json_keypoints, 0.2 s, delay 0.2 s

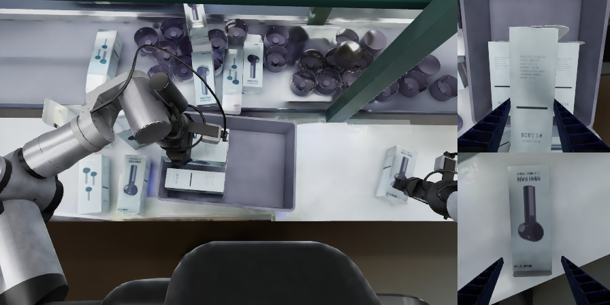R 258 -552 99, 31 -12 -94, -39 -92 -1, 86. L 361 91 175, -2 -26 -96, -100 9 0, 61. Camera 167 11 884, 25 -3 -97, 0 -100 3
{"right": {"points": [220.3, -537.2, 211.6, 278.2, -503.3, 99.0, 237.2, -600.6, 98.1]}, "left": {"points": [364.0, 122.9, 290.9, 320.7, 95.1, 175.1, 401.5, 87.9, 175.1]}}

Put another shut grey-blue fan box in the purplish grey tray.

{"right": {"points": [233.1, -541.2, 178.5, 290.2, -510.6, 65.7, 251.4, -603.2, 65.7]}, "left": {"points": [363.7, 122.1, 239.6, 323.2, 92.6, 123.9, 400.6, 86.5, 124.4]}}
